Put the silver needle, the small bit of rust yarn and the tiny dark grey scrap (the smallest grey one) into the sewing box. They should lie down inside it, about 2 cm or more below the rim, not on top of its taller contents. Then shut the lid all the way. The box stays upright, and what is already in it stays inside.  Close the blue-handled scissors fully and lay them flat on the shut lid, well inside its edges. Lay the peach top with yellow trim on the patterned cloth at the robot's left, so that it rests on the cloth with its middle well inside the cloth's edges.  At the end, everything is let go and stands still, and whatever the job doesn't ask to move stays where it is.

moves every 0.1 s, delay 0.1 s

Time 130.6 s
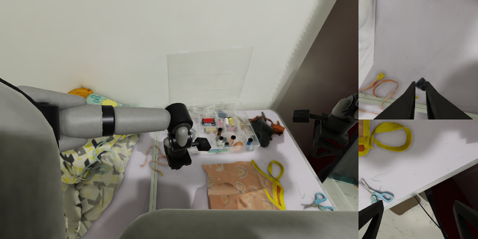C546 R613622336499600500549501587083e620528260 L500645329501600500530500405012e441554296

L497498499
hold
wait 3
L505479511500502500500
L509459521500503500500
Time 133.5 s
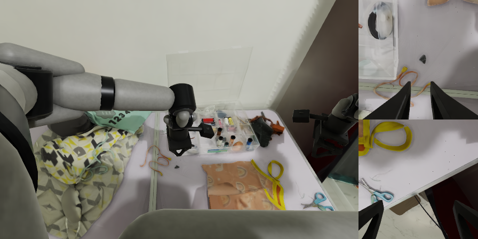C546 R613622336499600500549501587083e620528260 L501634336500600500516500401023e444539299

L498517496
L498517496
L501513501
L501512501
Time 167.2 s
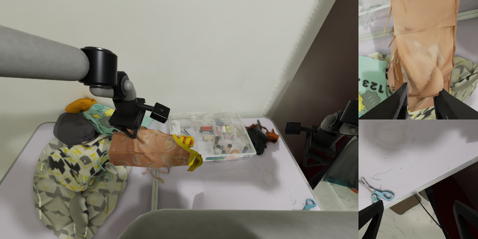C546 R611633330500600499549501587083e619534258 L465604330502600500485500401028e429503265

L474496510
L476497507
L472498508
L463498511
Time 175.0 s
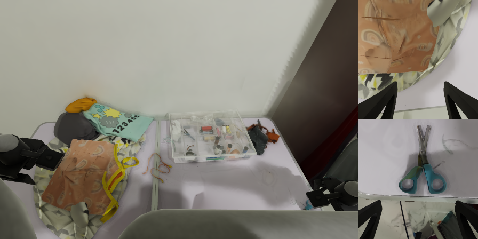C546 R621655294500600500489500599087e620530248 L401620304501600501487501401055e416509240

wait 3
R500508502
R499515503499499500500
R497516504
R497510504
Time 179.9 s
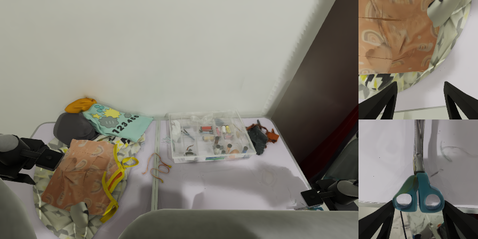C546 R615654299498600498487501599057e620532249 L401620304501600501487501401055e416509240

R477457531
R478470528
R477481527
R476486527
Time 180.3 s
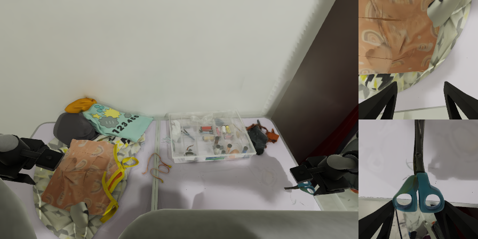C546 R607642309500600499488501599057e619526249 L401620304501600501487501401055e416509240

R482492517
R481496519
R478500523
R471498531
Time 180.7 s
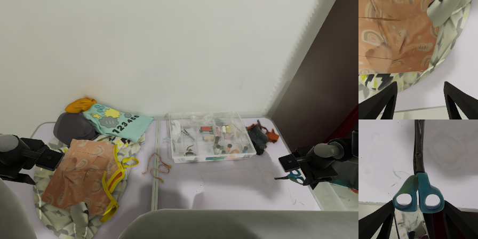C546 R599640317499600498488502599057e619530252 L401620304501600501487501401055e416509240

R481498521
R484499519
R482500523
R473499531
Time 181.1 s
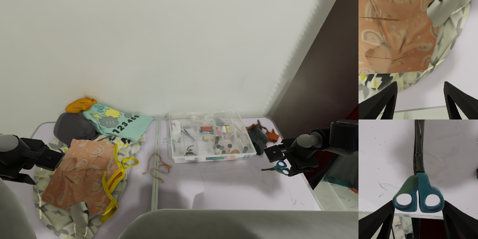C546 R592640325500600498489502599057e618536257 L401620304501600501487501401055e416509240

R479498521
R481499519
R482499523
R473498531
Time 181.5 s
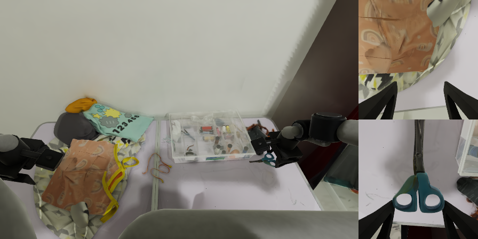C546 R584641333500600498488502599057e616542263 L401620304501600501487501401055e416509240

R479497521e492518513
R480498520e491518513
R482503521
R471509520
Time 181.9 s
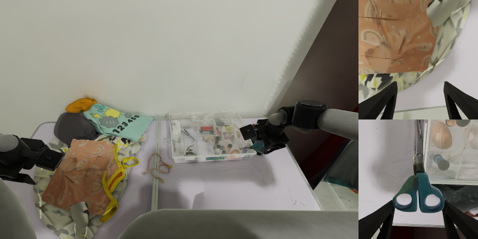C546 R576638343501600501488500599057e612548269 L401620304501600501487501401055e416509240

R477504513
R479502516499500500490
R481500523
R472498530
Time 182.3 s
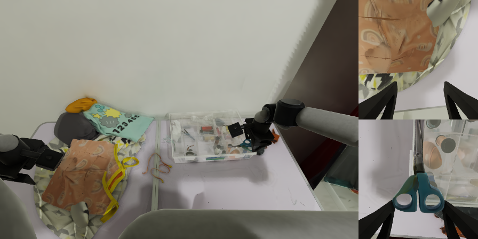C546 R568642349501600497488503599057e606555276 L401620304501600501487501401055e416509240

R477496520
R479497520
R480499524
R473498529
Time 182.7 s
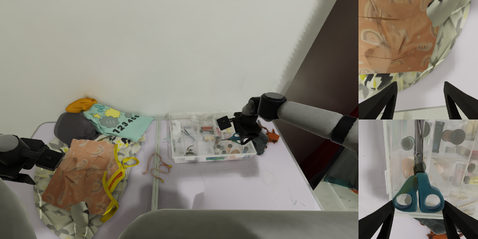C546 R560642357501600497488503599057e599559283 L401620304501600501487501401055e416509240

R477496519
R478498519
R480503522
R478503523
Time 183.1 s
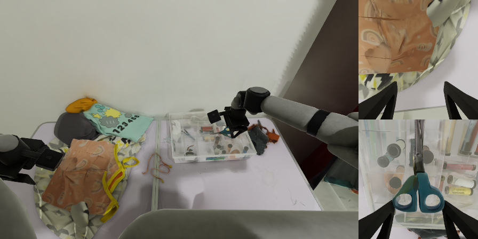C546 R553643366501600498489502599057e590562289 L401620304501600501487501401055e416509240

R478500515
R486504509
R495510506
R498513503
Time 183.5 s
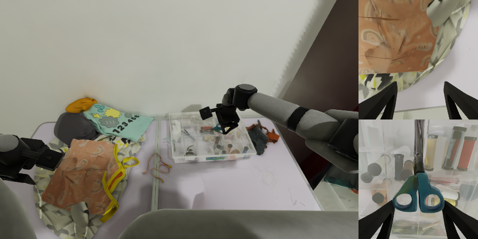C546 R547644370501600498488502599057e583564292 L401620304501600501487501401055e416509240

R498513502
R494512500
R495513498
R497515496
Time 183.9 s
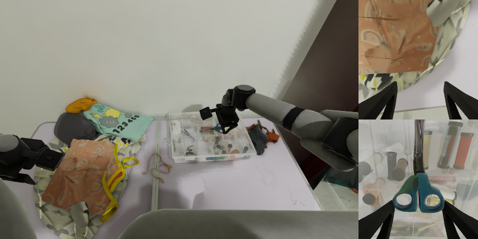C546 R547646372501600499488501599057e581564293 L401620304501600501487501401055e416509240

R498515496
R497515496
R496512496
R497509496500500501514
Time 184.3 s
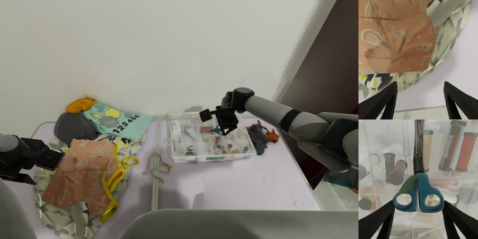C546 R547648372501600499488501599057e580565293 L401620304501600501487501401055e416509240

R497508497500499501514
R498508497500500501512
R498507496
R498508496
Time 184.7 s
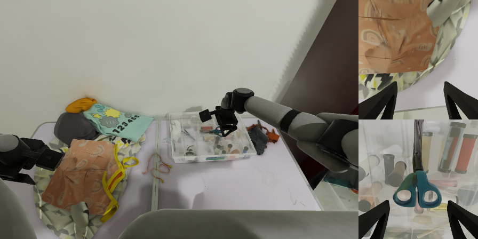C546 R547649372501600500487500599068e580566293 L401620304501600501487501401055e416509240

R499507496
R499502499
hold
hold
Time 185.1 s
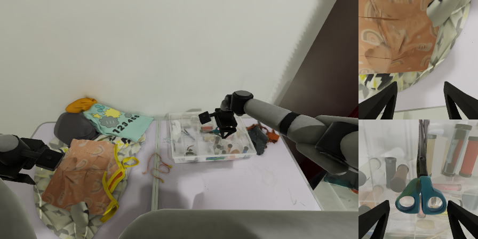C546 R546651371500600499487501599068e580567293 L401620304501600501487501401055e416509240

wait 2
R500495500500500500515
R500491500500500500515
R500476499499500500508
R503463498
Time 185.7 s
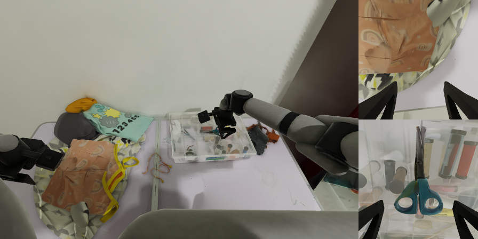C546 R545648370498600499487501599082e582565292 L401620304501600501487501401055e416509240

R505455494
R505450490
R506455478
R508460471
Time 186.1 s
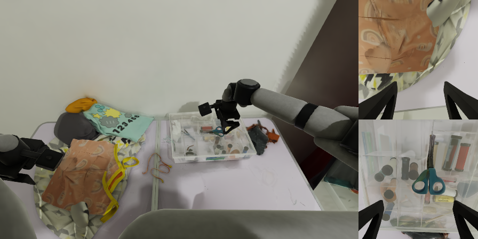C546 R544632364498600499487501599082e589560290 L401620304501600501487501401055e416509240

R508475483
R507487497e506484500
R506494502e501488502
R503493503
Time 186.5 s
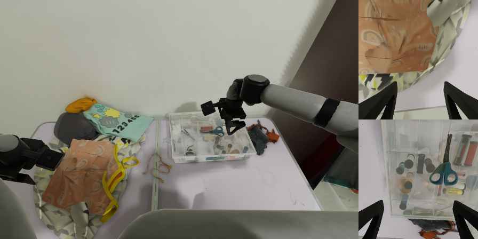C546 R545628359499600498487502599082e595555288 L401620304501600501487501401055e416509240

R503492504
R502493503
R502495502
R502497500
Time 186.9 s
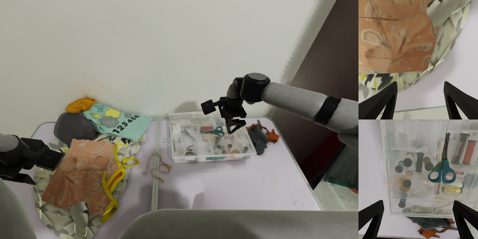C546 R545626360499600499487501599082e595554288 L401620304501600501487501401055e416509240

hold
hold
hold
hold
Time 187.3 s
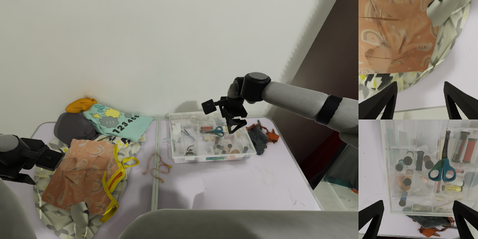C546 R546626360500600499487501599082e595553288 L401620304501600501487501401055e416509240

hold
hold
hold
hold
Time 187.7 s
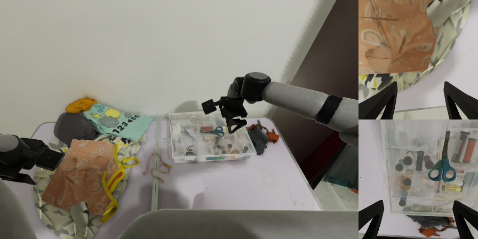C546 R546626359500600499487501599082e595553288 L401620304501600501487501401055e416509240

hold
hold
hold
hold
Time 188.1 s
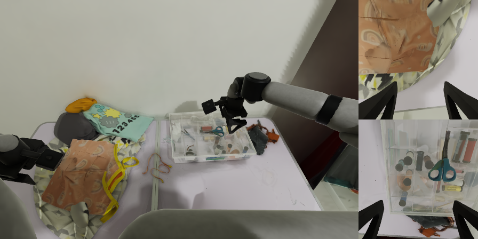C546 R546626359500600499487501599082e595553288 L401620304501600501487501401055e416509240

hold
hold
hold
hold
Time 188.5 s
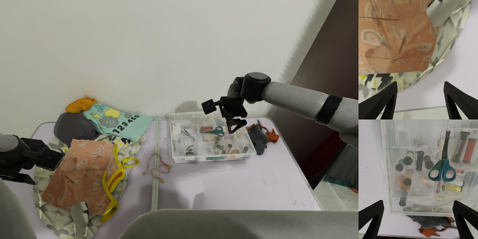C546 R546626359500600499487501599082e595553288 L401620304501600501487501401055e416509240

done
